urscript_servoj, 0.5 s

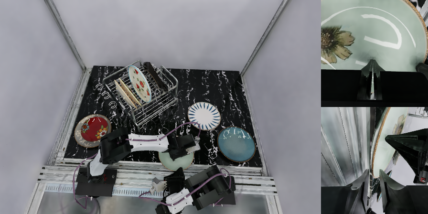R joints 117 111 44 -55 53 37, 43 -122 27, 86 8 -51, 50 6 86, 17. L joints -73 119 83 -35 0 -2, 131 -100 25, 11 -30 -95, -95 -32 0, 0. Camera -144 -25 994, 51 2 -86, 5 -100 1
servoj([2.0348, 1.9372, 0.7705, -0.9588, 0.9206, 0.6484]) # right
rq_move(205) # right
servoj([-1.2746, 2.0846, 1.4530, -0.6187, -0.0075, -0.0291]) # left
rq_move(255) # left

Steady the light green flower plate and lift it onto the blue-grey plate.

servoj([1.9809, 1.9262, 0.7281, -0.8358, 0.9595, 0.5529]) # right
rq_move(204) # right
servoj([-1.2691, 2.0890, 1.4243, -0.5818, -0.0092, -0.0328]) # left
